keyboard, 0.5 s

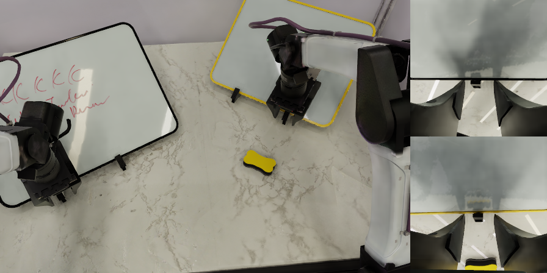R 207 665 574, 22 93 30, 84 -2 -54, 43. L -309 666 354, -22 93 30, 82 1 57, 44. Camera 695, 0 80 61, 100 0 0

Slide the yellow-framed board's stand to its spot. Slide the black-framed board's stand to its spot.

R> x1 L> d1 x1
